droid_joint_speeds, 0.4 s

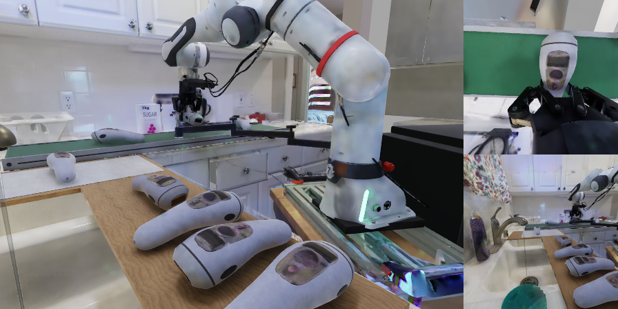R joints -38 48 -35 -68 29 114 -11, 394 -670 119, 6 -8 -100, 88 48 1, 55. Camera 400 591 237, -16 -96 -22, -99 17 0

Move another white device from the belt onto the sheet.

[0.02, 0.01, -0.03, 0.01, 0.03, -0.02, -0.01, 0.83]
